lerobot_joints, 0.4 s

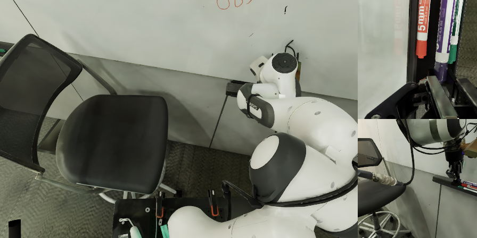R joints -68 29 43 -115 -39 155 -80, 620 -294 153, 33 -14 -93, -93 14 -35, 17. Camera 45 55 1009, 45 0 -89, 1 -100 0
{"j1.pos": -68.0, "j2.pos": 28.9, "j3.pos": 43.1, "j4.pos": -114.9, "j5.pos": -38.9, "j6.pos": 154.5, "j7.pos": -80.5, "grip.pos": 20}

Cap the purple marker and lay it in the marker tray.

{"j1.pos": -64.3, "j2.pos": 31.6, "j3.pos": 39.1, "j4.pos": -112.9, "j5.pos": -42.4, "j6.pos": 157.0, "j7.pos": -77.5, "grip.pos": 0}
